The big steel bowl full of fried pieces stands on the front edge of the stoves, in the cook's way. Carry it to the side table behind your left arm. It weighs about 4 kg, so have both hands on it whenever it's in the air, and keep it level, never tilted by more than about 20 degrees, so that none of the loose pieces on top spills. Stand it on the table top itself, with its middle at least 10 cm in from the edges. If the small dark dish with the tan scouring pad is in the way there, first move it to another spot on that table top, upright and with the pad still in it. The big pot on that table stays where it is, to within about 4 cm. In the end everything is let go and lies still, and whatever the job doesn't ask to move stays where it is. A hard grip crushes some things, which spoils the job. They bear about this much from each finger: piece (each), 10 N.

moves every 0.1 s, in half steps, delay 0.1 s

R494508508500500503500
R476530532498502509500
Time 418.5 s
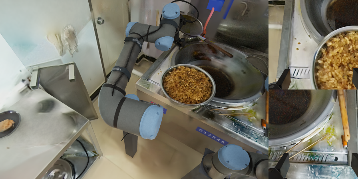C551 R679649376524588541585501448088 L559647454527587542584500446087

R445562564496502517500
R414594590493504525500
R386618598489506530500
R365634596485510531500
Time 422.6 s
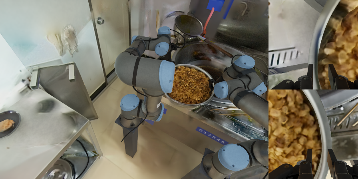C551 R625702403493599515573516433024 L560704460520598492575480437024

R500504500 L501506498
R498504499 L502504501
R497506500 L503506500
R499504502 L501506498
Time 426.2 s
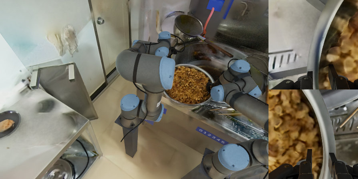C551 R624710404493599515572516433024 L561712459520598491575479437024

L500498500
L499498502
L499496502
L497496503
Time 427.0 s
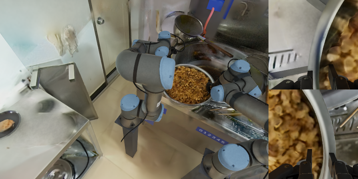C551 R624710404493599515572516433024 L561712459520598491575479437024

R500506500
R500506500
R500506500
R500506500
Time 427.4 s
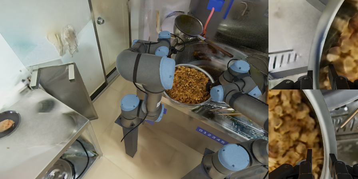C551 R624711404493599515572516433024 L561712460520598491575479437024

R500508500
R500508500
R500506497
R500506497
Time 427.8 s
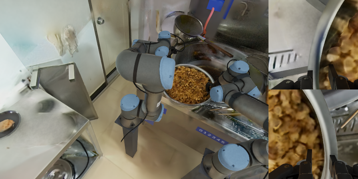C551 R624712404493599515572516433024 L561712460520598491575479437024

R500500500
hold
R501498498
hold
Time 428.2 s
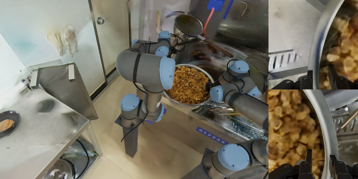C551 R624712404493599515572516433024 L561712460520598491575479437024

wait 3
R500498500
R500496500 L500502500
R500494500
R500494500 L500504500
R500494500
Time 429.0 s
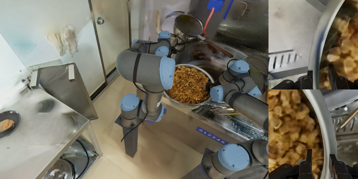C551 R624711404493599515572516433024 L561712460520598491575479437024

R500496500502500501492 L498502499500500500492
R500498500502500501492 L498502499500500500492
R500500500500500500488 L500502497500500500489
R500500500500500500495
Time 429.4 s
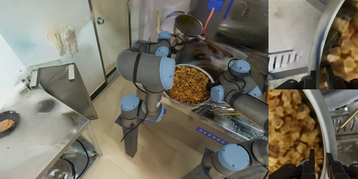C551 R624710404492598516572516433016 L561712459520598491575479437016

R500500500500500500493 L500500500500500500494
hold
R498502499500500500494 L500498500500500500494
R501500498
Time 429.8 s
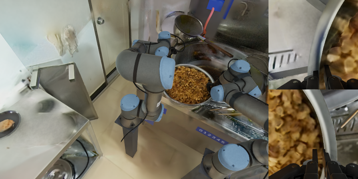C551 R624710404492598516572516433009 L561712459520598491575479437009

R500500500500500500494 L500498500500500500494
hold
R499498502500500500494 L500498503500500500494
L502498501500500500495
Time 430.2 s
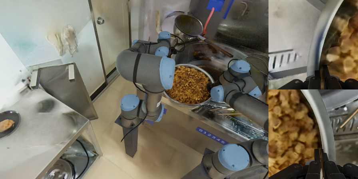C551 R624711404493599515572516433004 L561712459520598491575479437005

L502500501500500500495
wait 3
R499494502 L500494500
R500490500 L500490500
R500476500 L500476500
R500466500 L502466501
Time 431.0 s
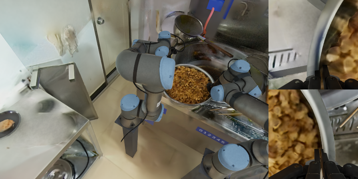C551 R624710404493599515572516433004 L561711459520598490575479437005

R503450500501498498497 L500450497503498500495
R504444498 L501444493
R509428495500494500497 L500428482503494500495
R514422493502490501497 L499422473500490500495
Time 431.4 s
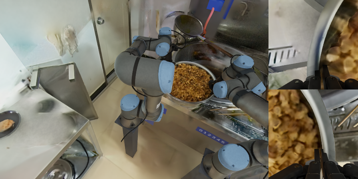C551 R625700403493599515573515434004 L561702458520598491575479438005

R520420488500486503497 L496420458500486500495
R520426485502484501497 L495424452500484500495
R524436481500484503497 L496432442502484501495
R524440481500482503497 L495436439502482501495
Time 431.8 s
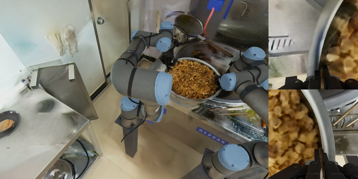C551 R628687401491599514579516441004 L560689449520598493581479445005

R524446481499480504497 L496442432500480503495
R524448481499480504497 L493442430499480502495
R517462483500484503497 L496456445499484502495
R512472489500490503497 L498470462499490502495
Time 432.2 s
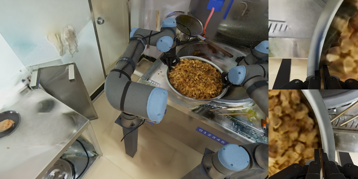C551 R632680397487599512585517449004 L558680438519598494587480454005

R506480492500492500497 L500480474499492502495
R508480494499492502497 L499478473500492500495
R506482492499492502497 L497478472500492500495
R505484494 L500482482502494501495
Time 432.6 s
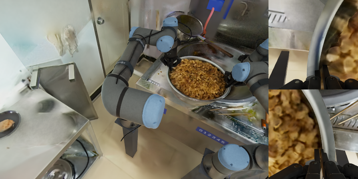C551 R634676396486598510588517455004 L558676432519598494589481460005

R504486495500496503497 L500482482502494501495
R504484495502494501497 L498482480500494500495
R505480494500492503497 L499478473500492500495
R505482491499492502497 L499478473500492500495
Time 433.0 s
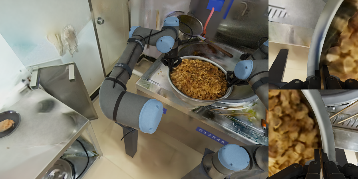C551 R635674395485598510589518457004 L557674428518598494591481463005

R505480491499492502497 L499478473500492500495
R502486494 L498482480
R504484495500494500497 L500482482500496500495
R505484494499494502497 L499480479500494500495
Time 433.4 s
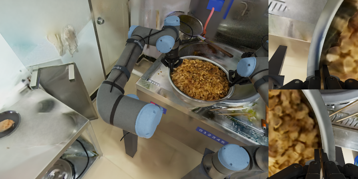C551 R636671393484598508590518461004 L557671424518598494592481467005

R505480491499494502497 L499478473499492502495
R502482491500494503497 L499478473499492502495
R504482493500494503497 L499478473502492501495
R502484494500494503497 L498482480
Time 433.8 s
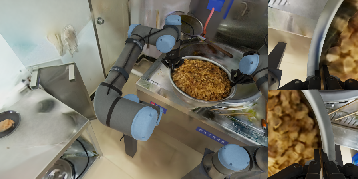C551 R636668392483598507592518465004 L556667419517598494594482471005

R503474490499490502497 L498472465500490500495
R506464484499486502497 L496460448499486502495
R506452479497482503497 L494446428497482503495
R505452478497482503497 L494444428499482502495
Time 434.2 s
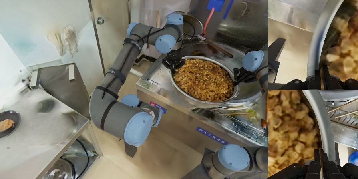C551 R637663389481598504594519472004 L556661410516599495596483479005

R502450478497482503497 L493444430497482500495
R502450478499482502497 L496446429497482500495
R502448478499482502497 L497444431499482502495
R502448478499484502497 L497446431500484500495
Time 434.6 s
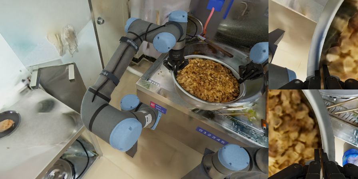C551 R638654385480598500596520482004 L554652397515599494598484490005

R499446479499484502497 L497444431501484498495
R498446477500484503497 L496446429501484498495
R495452481502484501497 L496452435500484500495
R494460482502486501497 L496458445500486500495
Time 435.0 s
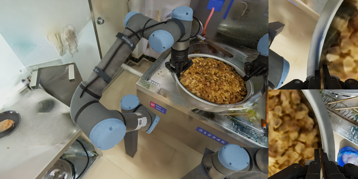C551 R638645381479598498598520492004 L554643384516599496599484500005

R493470486500490500497 L495470459500490500495
R495476488500492500497 L497474466501492498495
R495486493 L498486483
R497494497 L501492493
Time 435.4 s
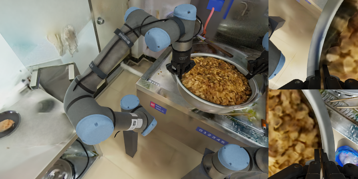C551 R637640379480598497598520497004 L552638377516599497599484505005

hold
L503498503
hold
L503498503
L503498503
L503498503
R495492496500496500497 L499492492501496498495
R494486492 L497486482
R490482490500492500497 L493482474501492498495
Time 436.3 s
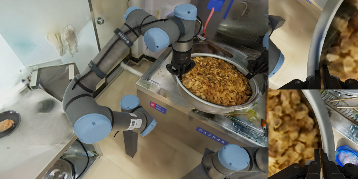C551 R637640379480598496598520498004 L552638377516599497599484506005

R490484490502494501497 L493482474500494500495
R490484490502492501497 L493484474500492500495
R490482490500494500497 L493482474500494500495
R494484492500494500497 L495486478501494498495
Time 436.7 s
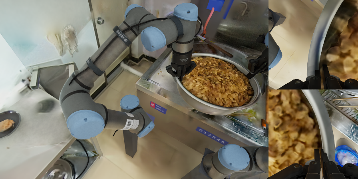C551 R635637378480598496598520502004 L551635372516599498598484510005

R491488492500494500497 L492486478501494498495
R489492491500494500497 L491490477501494498495
R483490489501494498497 L487488474500494500495
R485488487501494498497 L489488473500494500495
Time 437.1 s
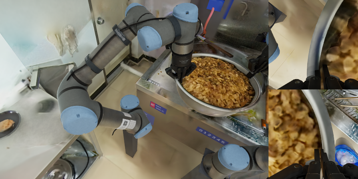C551 R633635376480598494598520506004 L549633366516599498598484514005

R485488490502492501497 L489488473500492500495
R485488490500492500497 L489488473501492498495
R482490490500492500497 L485490475503492500495
R480494489 L485492475503494500495
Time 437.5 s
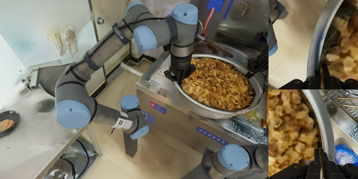C551 R630633375480598494597520511004 L547632362516599499597484518005

R479496488500494500497 L485494475501494498495
R479496488 L482494475501494498495
R479496488502492501497 L482494475501494498495
R480496489 L483494476501494498495
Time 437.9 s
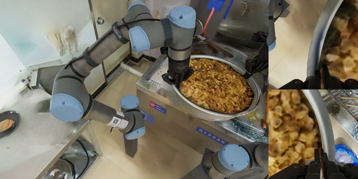C551 R626632373481598493597520514004 L543631356516599500596484522005

R480498489500494500497 L483496476500494500495
R478500489500496500497 L482496478500494500495
R475502490500494500497 L479498478500494500495
R475502490500494500497 L478498479
